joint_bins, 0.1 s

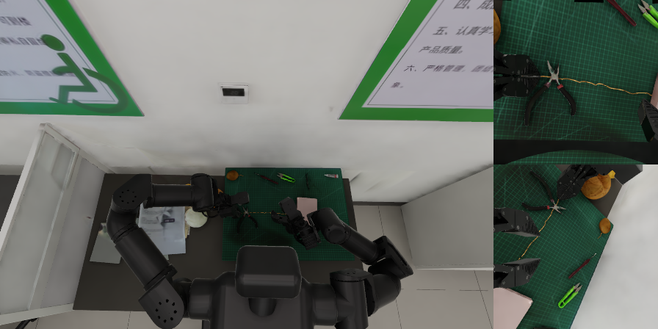R joints -13 -50 28 -145 -110 59 -70, 324 -97 108, 48 30 -82, 52 -85 0, 40. L joints -109 43 -130 -123 80 43 -2, 328 87 21, 4 -28 -96, -99 -16 0, 0. Camera 71 45 1221, 39 0 -92, 2 -100 1

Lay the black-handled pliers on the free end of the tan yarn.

128 128 128 128 128 128 128 95 128 128 128 128 128 128 128 0
